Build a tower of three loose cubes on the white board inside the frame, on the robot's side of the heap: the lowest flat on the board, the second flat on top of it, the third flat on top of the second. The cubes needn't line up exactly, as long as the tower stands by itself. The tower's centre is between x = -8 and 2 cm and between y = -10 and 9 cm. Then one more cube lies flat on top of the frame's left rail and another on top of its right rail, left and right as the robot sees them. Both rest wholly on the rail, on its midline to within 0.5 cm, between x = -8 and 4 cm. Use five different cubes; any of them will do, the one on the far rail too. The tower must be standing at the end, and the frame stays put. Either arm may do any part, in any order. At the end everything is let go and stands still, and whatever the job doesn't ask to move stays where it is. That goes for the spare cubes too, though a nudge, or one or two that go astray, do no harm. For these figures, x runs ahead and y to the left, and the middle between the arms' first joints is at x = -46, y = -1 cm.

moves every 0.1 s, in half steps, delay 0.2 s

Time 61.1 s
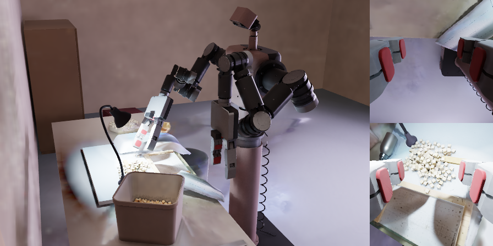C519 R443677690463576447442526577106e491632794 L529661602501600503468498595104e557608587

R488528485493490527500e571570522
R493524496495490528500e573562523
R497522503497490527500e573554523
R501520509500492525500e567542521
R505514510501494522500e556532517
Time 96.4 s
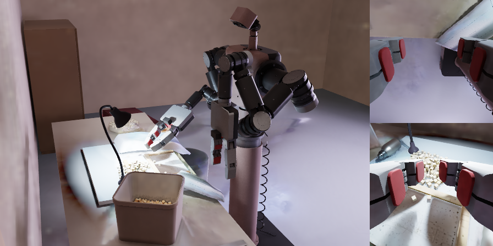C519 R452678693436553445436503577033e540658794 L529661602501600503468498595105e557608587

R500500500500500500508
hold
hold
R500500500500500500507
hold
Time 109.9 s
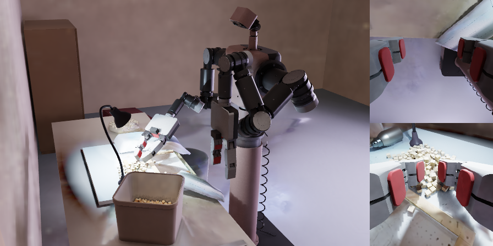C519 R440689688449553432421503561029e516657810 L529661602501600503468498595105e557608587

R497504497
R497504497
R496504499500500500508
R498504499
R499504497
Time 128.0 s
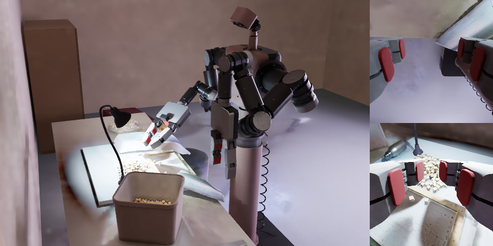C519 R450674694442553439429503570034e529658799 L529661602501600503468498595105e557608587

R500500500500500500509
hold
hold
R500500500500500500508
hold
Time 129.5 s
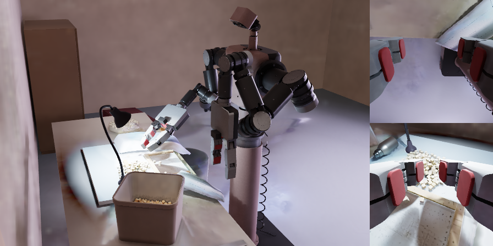C519 R446679696437556445436503577033e528657798 L529661602501600503468498595105e557608587

R431534542502538501508e481482470
R432528544501538503500e481480468
R437522542501536504500e481478468
R447514539500532506507e484480471
R457506534498526506500e489482477
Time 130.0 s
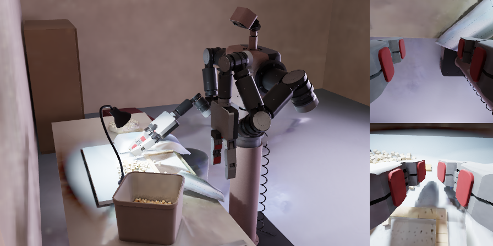C519 R428689706423557471466503594032e523653790 L529661602501600503468498595105e557608587

R468502525498518506500e491486484
R482500515499510504507e494492492
R494500506e497496497
R497500501500502500505
hold
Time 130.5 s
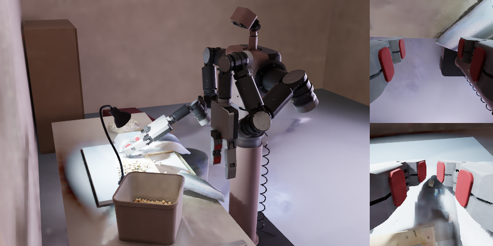C519 R419691713417553485484503599030e521649785 L529661602501600503468498595105e557608587

hold
hold
hold
hold
R500500500500500500506
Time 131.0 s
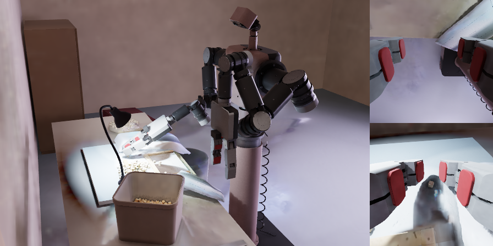C519 R419690713417553485484503599030e520649785 L529661602501600503468498595105e557608587

hold
hold
R501500498500500500506
hold
hold
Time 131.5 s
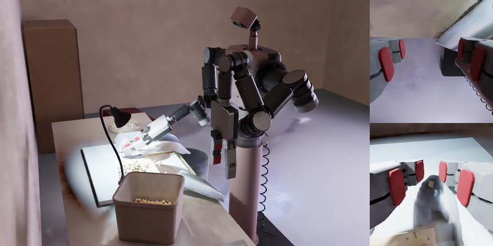C519 R419690713417553485484503599035e520649785 L529661602501600503468498595105e557608587

R500500500500500500507
hold
hold
R500500500500500500508
hold
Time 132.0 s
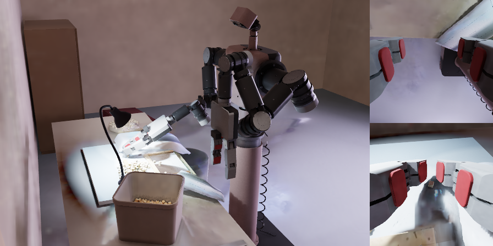C519 R419690713417553485484503599029e520649785 L529661602501600503468498595105e557608587

hold
R500500500500500500508
hold
hold
R500500500500500500508
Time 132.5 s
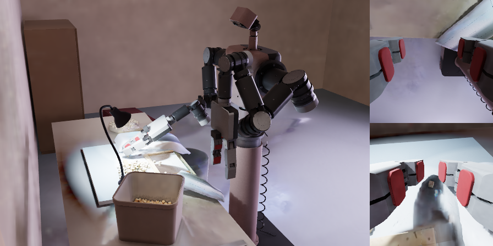C519 R419690713417553485484503599029e520649785 L529661602501600503468498595105e557608587

hold
hold
R500500500500500500509
hold
hold
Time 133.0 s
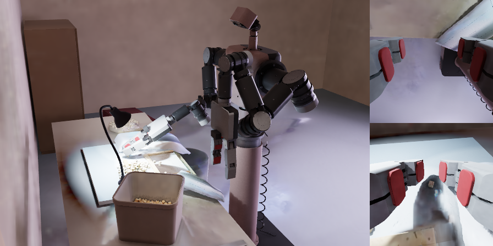C519 R419690713417553485484503599034e520649785 L529661602501600503468498595105e557608587

R499500502500500500508
hold
hold
R500500500500500500508
hold
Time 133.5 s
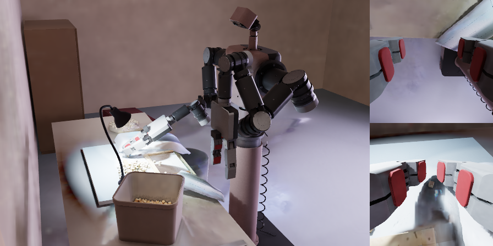C519 R419690713417553485484503599031e520649785 L529661602501600503468498595105e557608587

hold
R500500500500500500507
hold
hold
R500500500500500500508
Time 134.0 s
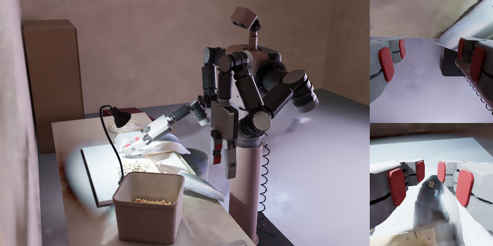C519 R419690713417553485484503599028e520649785 L529661602501600503468498595105e557608587

hold
hold
R500500500500500500507
hold
hold
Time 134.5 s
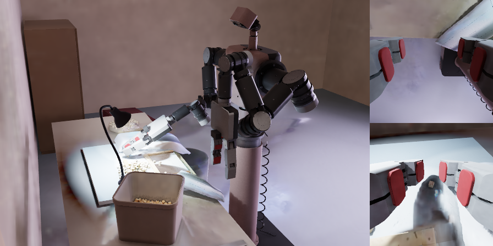C519 R419690713417553485484503599032e520649785 L529661602501600503468498595105e557608587

R500500500500500500506
hold
hold
R500500500500500500505
hold
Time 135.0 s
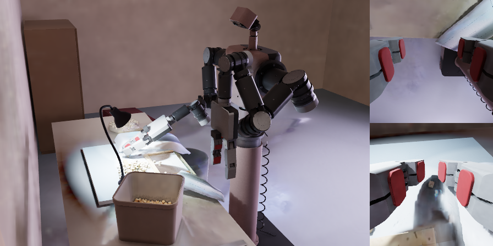C519 R419690713417553485484503599034e520649785 L529661602501600503468498595105e557608587

hold
hold
hold
hold
hold
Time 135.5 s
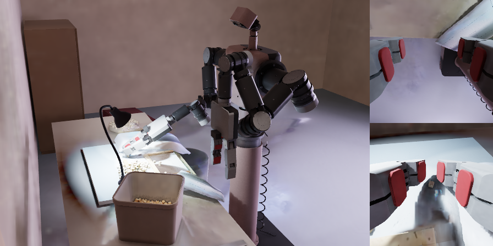C519 R419690713417553485484503599030e520649785 L529661602501600503468498595105e557608587

hold
hold
hold
hold
R500500500500500500506
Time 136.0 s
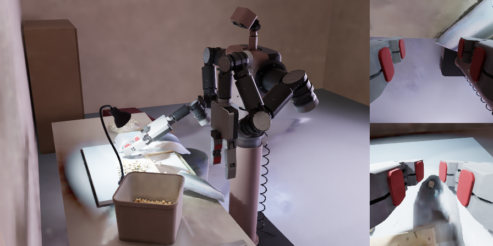C519 R419690713417553485484503599030e520649785 L529661602501600503468498595105e557608587

hold
hold
R500500500500500500506
hold
hold
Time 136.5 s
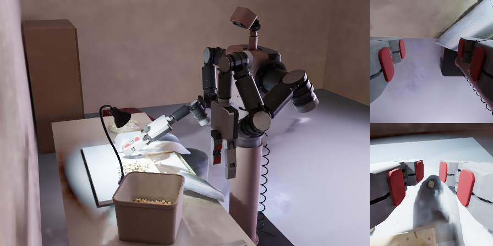C519 R419690713417553485484503599035e520649785 L529661602501600503468498595105e557608587

R500500500500500500506
hold
hold
R500500500500500500508
hold
